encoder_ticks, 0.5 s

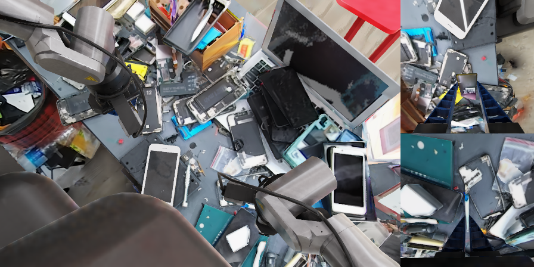R joints -69 -32 90 -85 115 -64 47, 318 -61 28, -1 0 -100, 86 52 -1, 7. L joints -50 85 -86 -113 -112 -45 -36, 244 352 72, 1 -4 -100, -97 23 -2, 42. Camera 144 -13 912, 21 21 -95, 71 -70 0
1261,1685,3077,1076,3352,1322,2583,7,1483,3013,1071,759,777,1541,1643,42

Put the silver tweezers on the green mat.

1244,1658,3042,1025,3343,1280,2592,0,1483,3013,1071,759,777,1541,1643,25
